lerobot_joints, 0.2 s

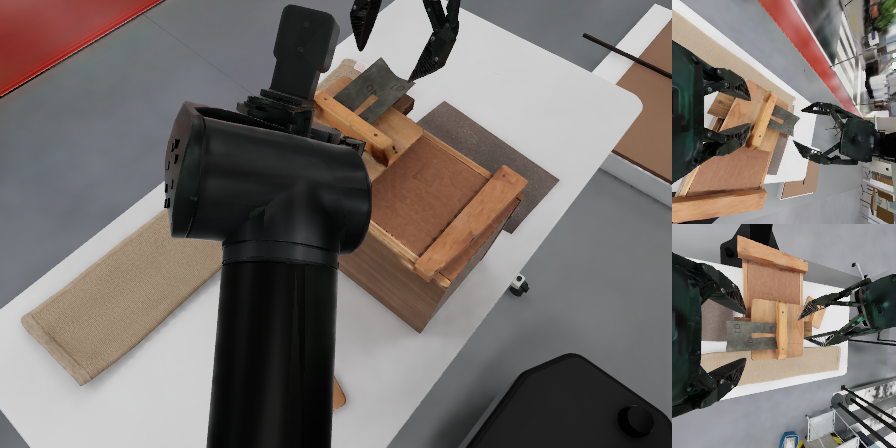R joints -83 -30 69 -84 -11 49 77, 564 -60 276, 5 42 -91, 100 1 5, 84. L joints -67 48 -53 -106 49 59 -34, 543 75 270, 31 -65 -69, -92 -40 -4, 47. Camera 234 389 780, 36 -38 -85, -73 -68 0
{"right_j1.pos": -83.4, "right_j2.pos": -29.6, "right_j3.pos": 68.9, "right_j4.pos": -83.6, "right_j5.pos": -11.1, "right_j6.pos": 49.4, "right_j7.pos": 77.3, "right_grip.pos": 88, "left_j1.pos": -67.1, "left_j2.pos": 47.9, "left_j3.pos": -53.2, "left_j4.pos": -106.5, "left_j5.pos": 48.6, "left_j6.pos": 59.1, "left_j7.pos": -33.6, "left_grip.pos": 49}

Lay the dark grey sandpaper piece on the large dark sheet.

{"right_j1.pos": -77.2, "right_j2.pos": -33.5, "right_j3.pos": 62.0, "right_j4.pos": -84.0, "right_j5.pos": -16.2, "right_j6.pos": 42.7, "right_j7.pos": 74.1, "right_grip.pos": 88, "left_j1.pos": -62.1, "left_j2.pos": 45.7, "left_j3.pos": -43.6, "left_j4.pos": -111.9, "left_j5.pos": 59.8, "left_j6.pos": 68.9, "left_j7.pos": -16.0, "left_grip.pos": 50}
